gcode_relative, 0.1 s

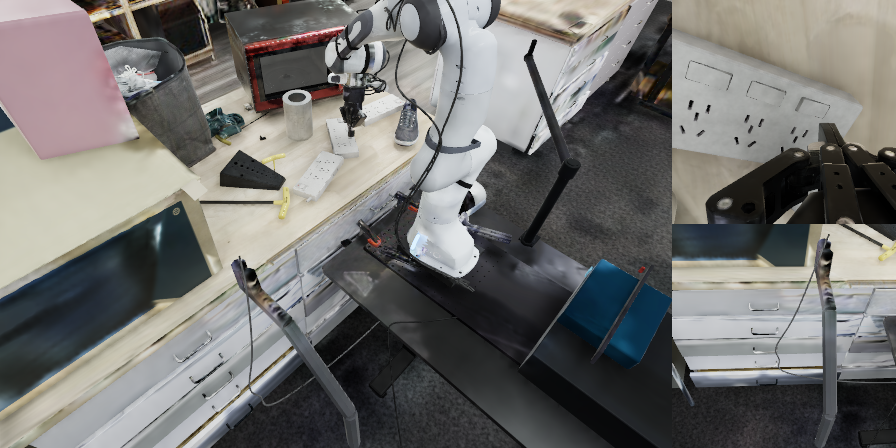R -102 -438 68, 24 18 -95, 18 96 23, 0. Camera 760 334 921, -47 -46 -76, -70 71 0

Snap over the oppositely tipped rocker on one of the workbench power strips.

G4 P0
